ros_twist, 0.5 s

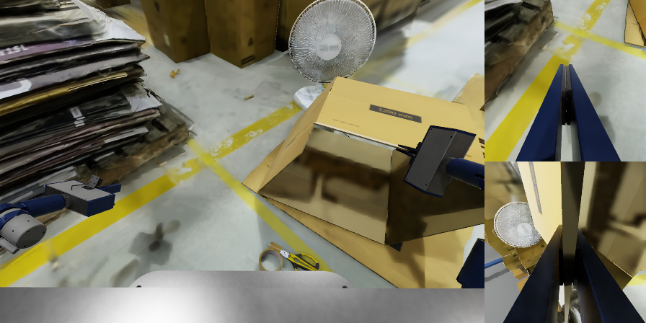R 590 -474 441, 83 -9 -55, -52 25 -82, 4. L 559 422 282, 70 -25 -67, -34 -94 -1, 0. Base. Camera 117 1 925, 66 0 -75, 0 -100 0

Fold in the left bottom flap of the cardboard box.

right_twist: {linear: {x: 0.092, y: 0.180, z: 0.056}, angular: {x: 0.00, y: -0.01, z: 0.00}}
right_gripper: {position: 0.000}
left_twist: {linear: {x: 0.000, y: 0.000, z: 0.000}, angular: {x: 0.00, y: 0.00, z: 0.00}}
left_gripper: {position: 0.000}
cmd_vel: {linear: {x: 0.000, y: 0.000}, angular: {z: 0.000}}
